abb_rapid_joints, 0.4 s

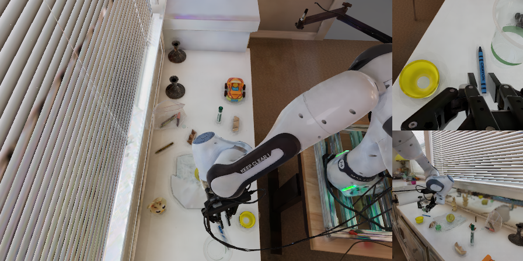R joints 3 23 10 -119 42 123 49, 490 251 65, -28 57 -77, 90 44 0, 22. Camera 580 365 989, 4 -45 -89, -100 -9 0
MoveAbsJ [3.2,22.7,10.4,-119.5,41.7,123.4,48.5], vmax, fine, tool0;
g_MoveTo 21.9;

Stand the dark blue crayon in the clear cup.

MoveAbsJ [3.3,28.4,11.3,-116.1,42.1,126.0,47.2], vmax, fine, tool0;
g_MoveTo 23.2;
